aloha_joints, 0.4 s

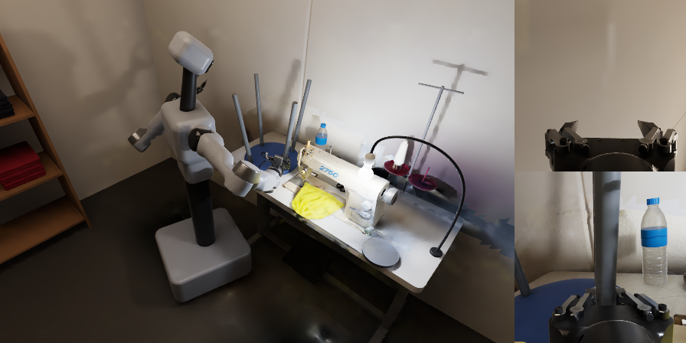R joints -84 -4 13 122 75 24 -6, 453 -178 881, 72 66 -19, 65 -75 -11, 24. L joints 103 -69 -88 -106 -121 27 45, 266 577 1098, 76 2 65, -60 -36 71, 87. Camera -320 -1334 1834, 36 71 -61, 89 -46 0
[1.793, -1.211, -1.539, -1.859, -2.120, 0.475, 0.785, 0.99, -1.471, -0.077, 0.233, 2.121, 1.316, 0.427, -0.097, 0.27]

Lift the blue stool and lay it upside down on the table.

[1.793, -1.211, -1.539, -1.859, -2.120, 0.475, 0.785, 1.00, -1.486, -0.036, 0.237, 2.103, 1.297, 0.410, -0.150, 0.00]
